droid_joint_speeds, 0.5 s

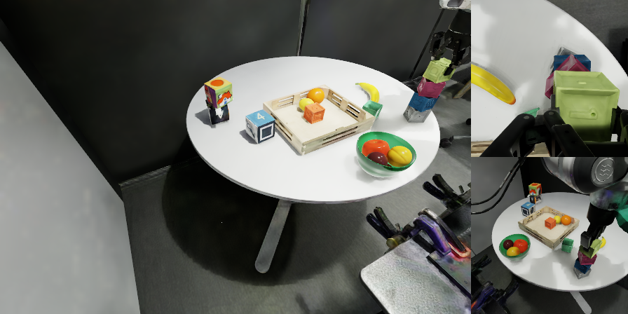R joints -43 24 10 -112 -5 136 -112, 519 -339 195, 1 0 -100, -99 13 -1, 49. Camera 144 546 568, 65 -26 -71, -43 -90 -7

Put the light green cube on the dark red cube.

[0.01, 0.01, 0.00, 0.01, -0.01, -0.01, 0.01, 0.05]
